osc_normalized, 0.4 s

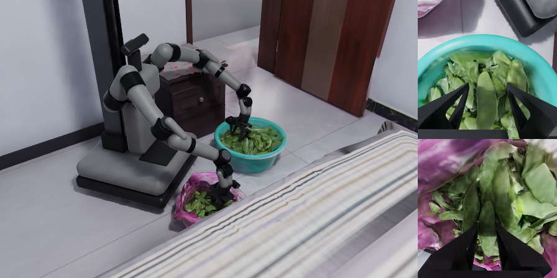R 436 -194 121, -29 -6 -96, 88 -41 -24, 33. L 396 271 190, -24 -30 -92, -81 58 2, 73. Camera 827 -1398 1346, -27 78 -56, 94 33 0

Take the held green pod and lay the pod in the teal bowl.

[0.000, 0.000, 0.000, 0.000, 0.000, 0.000, 0.32, -0.021, -0.010, 0.199, 0.000, 0.000, 0.000, -0.65]
